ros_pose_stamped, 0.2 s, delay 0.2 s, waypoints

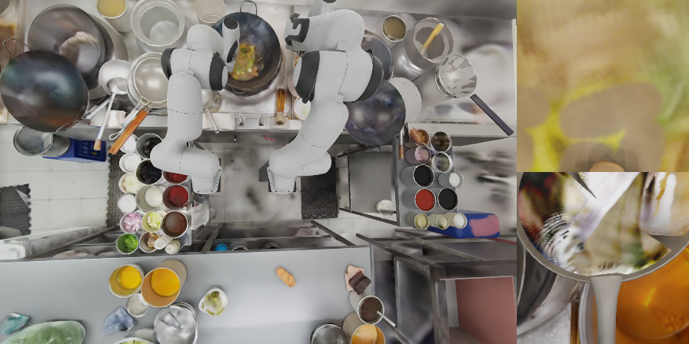R 612 -303 239, 5 0 -100, -2 -100 0, 11. L 704 88 39, 11 7 -99, -99 11 -10, 16. Camera -89 -3 1053, 7 -8 -99, 0 -100 8
right_pose: {position: {x: 0.6117, y: -0.3031, z: 0.2395}, orientation: {x: 1.000, y: -0.010, z: 0.024, w: 0.002}}
right_gripper: {position: 0.0108}
left_pose: {position: {x: 0.7037, y: 0.0885, z: 0.0393}, orientation: {x: -0.665, y: 0.744, z: -0.012, w: 0.065}}
left_gripper: {position: 0.0156}

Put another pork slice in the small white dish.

right_pose: {position: {x: 0.6117, y: -0.3031, z: 0.2395}, orientation: {x: 1.000, y: -0.007, z: 0.023, w: -0.001}}
right_gripper: {position: 0.0000}
left_pose: {position: {x: 0.6948, y: 0.0853, z: 0.1322}, orientation: {x: -0.661, y: 0.748, z: -0.008, w: 0.064}}
left_gripper: {position: 0.0138}
